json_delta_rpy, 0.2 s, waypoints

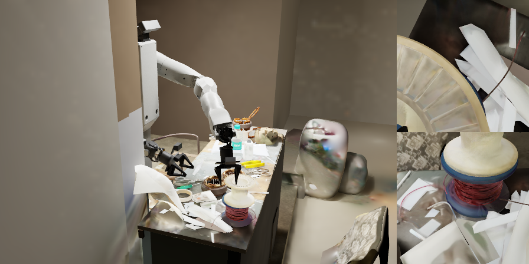R 444 -253 184, 93 -2 -37, -2 -100 -2, 89. L 658 -315 190, 21 -45 -87, -91 -42 -1, 63. Camera 1002 -1657 928, -32 88 -34, 94 34 0

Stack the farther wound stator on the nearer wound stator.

{"left": {"position": {"x": -3.7, "y": 5.9, "z": 11.4}, "rotation": {"roll": -0.3, "pitch": 0.8, "yaw": 0.0}, "grip": 0.72}}
